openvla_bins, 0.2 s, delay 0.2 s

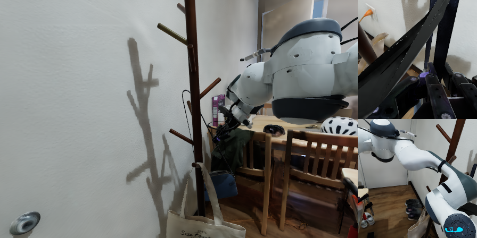R 208 122 864, -63 74 25, -2 -34 94, 15. Camera 502, -10 -97 -24

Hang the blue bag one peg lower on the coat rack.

128 128 128 128 128 128 0
